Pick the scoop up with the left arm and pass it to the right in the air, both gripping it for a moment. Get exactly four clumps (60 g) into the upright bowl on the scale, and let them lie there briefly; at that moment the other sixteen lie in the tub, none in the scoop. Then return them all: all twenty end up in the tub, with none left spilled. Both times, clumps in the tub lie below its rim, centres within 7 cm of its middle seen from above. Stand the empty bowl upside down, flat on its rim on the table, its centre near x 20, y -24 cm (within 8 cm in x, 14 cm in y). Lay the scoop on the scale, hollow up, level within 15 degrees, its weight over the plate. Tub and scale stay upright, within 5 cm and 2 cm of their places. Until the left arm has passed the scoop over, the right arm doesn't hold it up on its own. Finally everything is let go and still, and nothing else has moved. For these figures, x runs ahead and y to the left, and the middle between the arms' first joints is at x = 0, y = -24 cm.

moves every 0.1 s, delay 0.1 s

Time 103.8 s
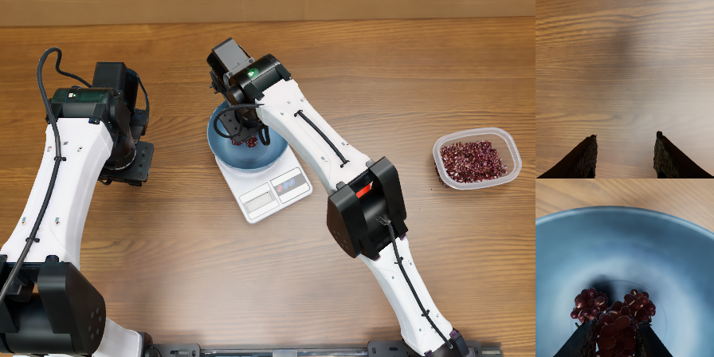C570 R485707351484597519580502559019 L433688319479598502597521489032

R498511501
R498511501499500499514
R499512501499500499514
R499511500499500498510
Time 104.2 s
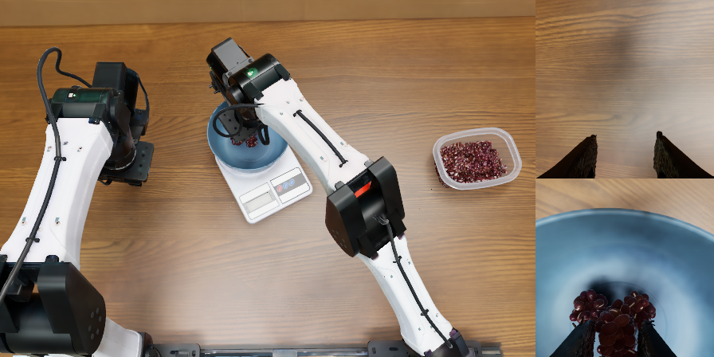C570 R484707352484597519580502559026 L433688319479598502597521489032

R500510499
R500507499
hold
R498476501504500503500
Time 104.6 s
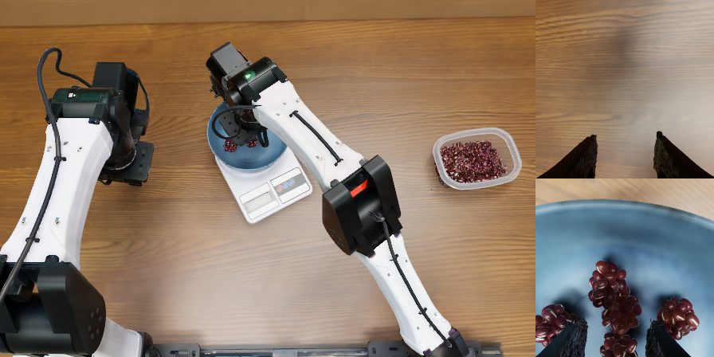C570 R485711351486598517580501559031 L433688319479598502597521489032

R498457502507500506500
R501439498509500507500
R504423494511500509500
R513420483509500507500
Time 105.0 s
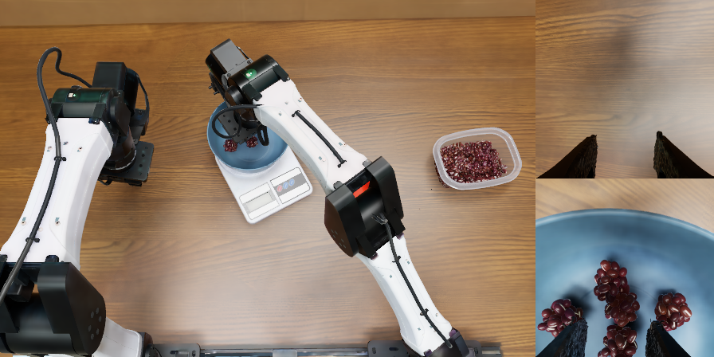C570 R485705351484597520580501560031 L433688319479598502597521489032

R520428474506500505500
R516454479503500503500
R510475487
R506490493
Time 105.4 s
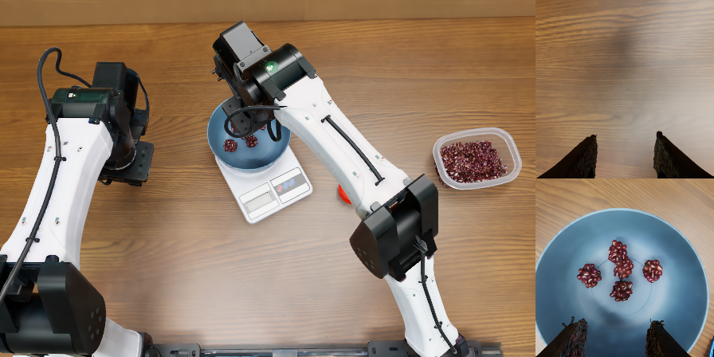C570 R488686347479594527580501560031 L433688319479598502597521489032

R505495494
R504493495
R504493495
R504492496
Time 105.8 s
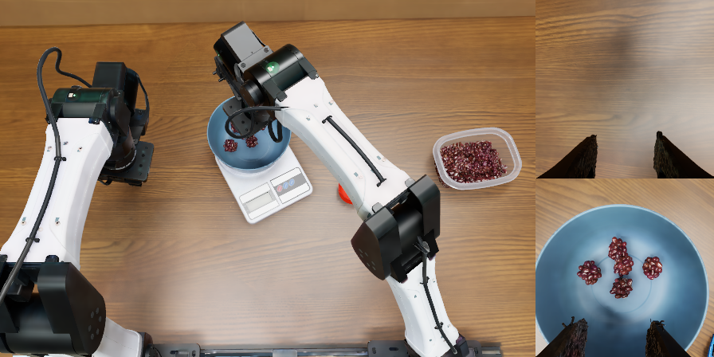C570 R488686346479594526580501560031 L433688319479598502597521489032

R502490497
R501490499
R501494499
hold
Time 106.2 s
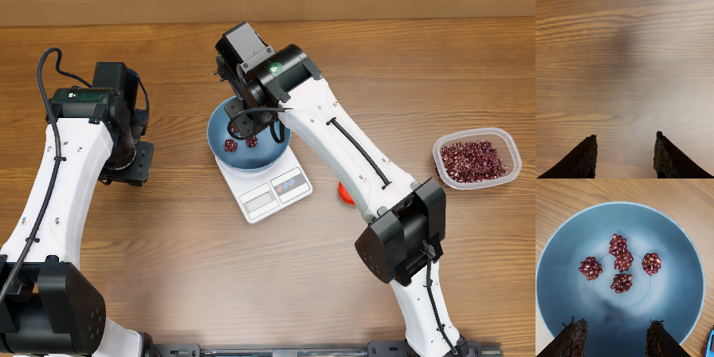C570 R489684345479594527580501560031 L433688319479598502597521489032

hold
R500502501
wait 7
R497515502498500498500
R495529504497500497500
R493542506495500496500
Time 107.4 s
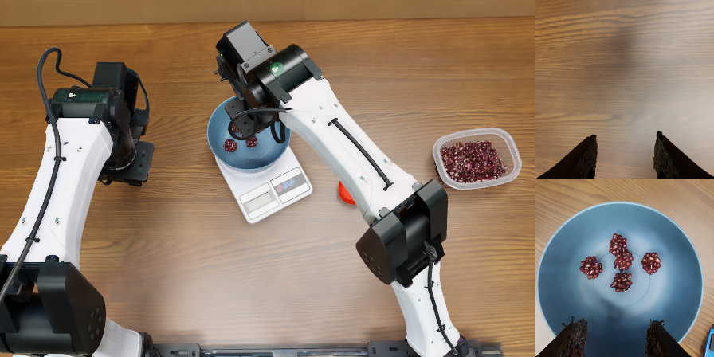C570 R489684345479594527580501560031 L433688319479598502597521489032

R493555507494500494500
R495561505492499493500
R496558503492499493500
R498553500493499493500
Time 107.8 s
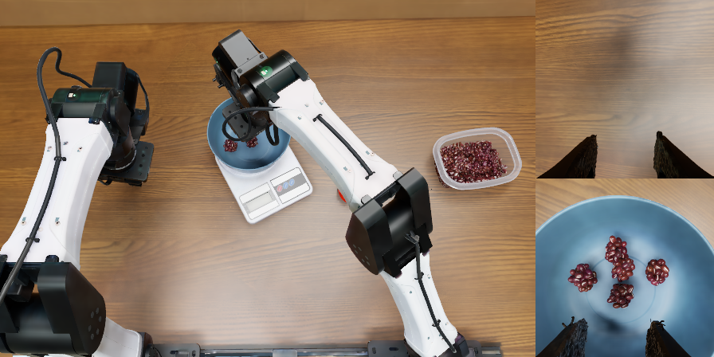C570 R488695347482596523580501560031 L433688319479598502597521489032

R499549499493500493500
R500546498493500494500
R500546496493499494500
R500535497495499495500
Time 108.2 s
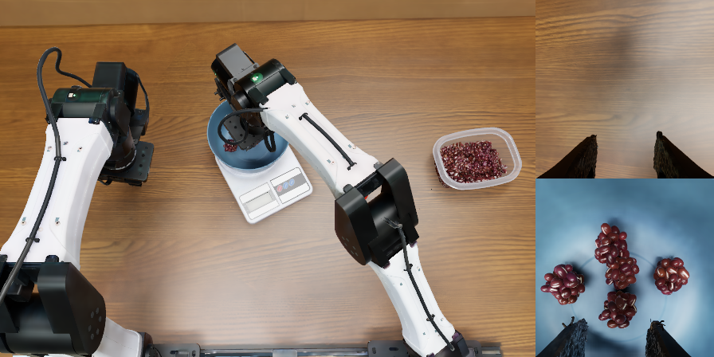C570 R488707347487598516580501559031 L433688319479598502597521489032

R499524498497499496500
R498517499498499498500
R498514499
R498514499
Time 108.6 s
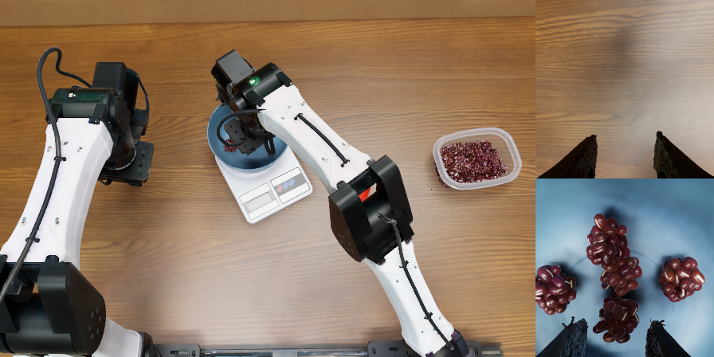C570 R488711346489598514580501559031 L433688319479598502597521489032

R498515499
R498513499499500498480
R498508500500500499480
R498501501501500500490
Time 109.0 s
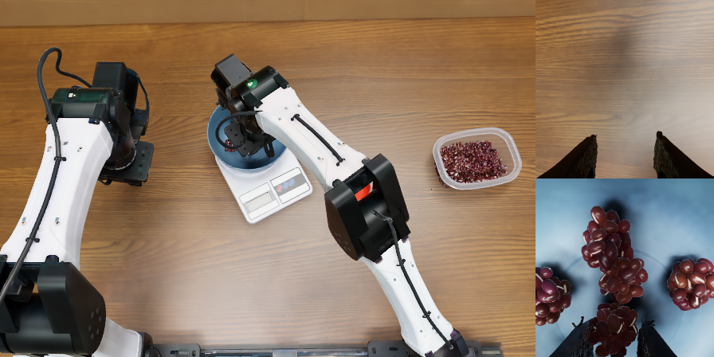C570 R488714346490599512580501560021 L433688319479598502597521489032

R500501501500500499493
R501501501500500499493
R501501501500500499493
R501486501503500501490
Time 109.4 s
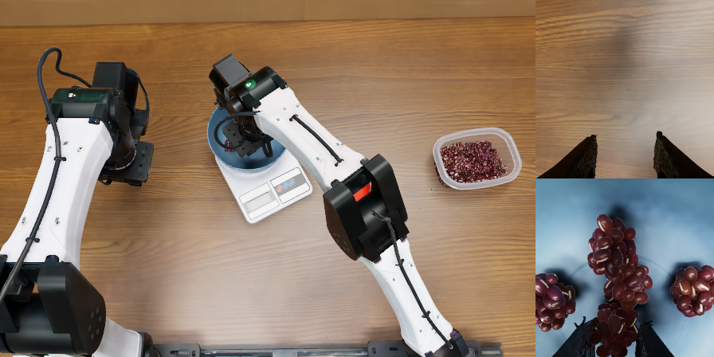C570 R487714346489599512580501560020 L433688319479598502597521489032

R500472502505500503490
R499459502507500505490
R498445503510500507490
R498432504512500509490
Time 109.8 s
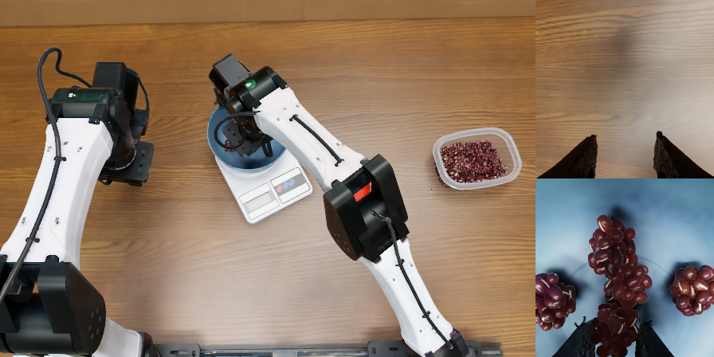C570 R487713346489599513580501560020 L433688319479598502597521489032

R497426504513500510490
R499444502510500507490
R500462501507500505490
R500474500505500503490
